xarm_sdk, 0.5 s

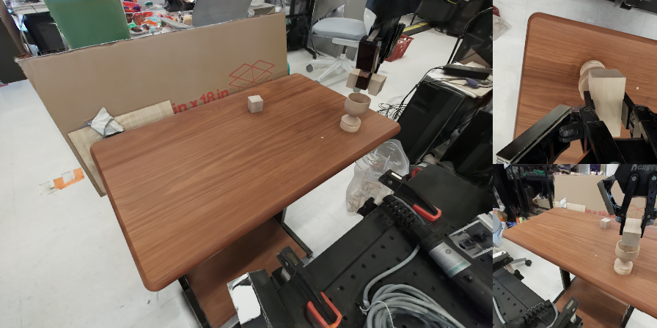R 496 -164 113, -1 -2 -100, -27 96 -1, 30. Camera 256 276 321, 59 -40 -70, -55 -83 1
arm.set_servo_cartesian([496.5, -164.4, 112.8, -179.3, -1.0, -164.3])
arm.set_gripper_position(288)

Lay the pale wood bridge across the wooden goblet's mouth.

arm.set_servo_cartesian([496.0, -165.1, 113.2, -180.0, -0.4, -164.8])
arm.set_gripper_position(0)
